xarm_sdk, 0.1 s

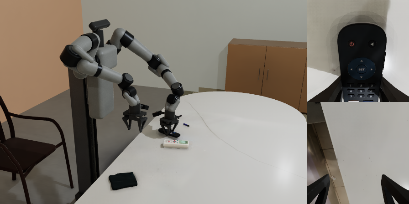R 302 -238 115, 0 0 -100, 99 -14 0, 64. L 414 -21 18, -1 0 -100, 34 94 -1, 42. Camera 918 -1652 822, -32 88 -34, 94 34 0
right.set_servo_cartesian([301.7, -238.2, 115.3, 179.8, 0.2, 81.7])
right.set_gripper_position(608)
left.set_servo_cartesian([413.6, -20.6, 17.5, -179.6, -0.7, 160.2])
left.set_gripper_position(397)

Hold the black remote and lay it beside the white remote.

right.set_gripper_position(622)
left.set_servo_cartesian([413.3, -20.7, 24.1, -179.8, -0.9, 165.2])
left.set_gripper_position(261)
